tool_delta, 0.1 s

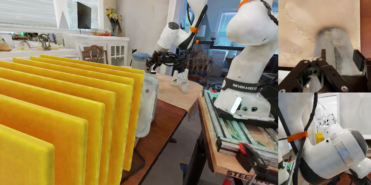R 108 249 995, -25 87 43, -87 0 -50, 53. Camera 420, 3 41 91, 100 -7 0

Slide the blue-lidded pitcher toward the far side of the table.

R500501512500500500459
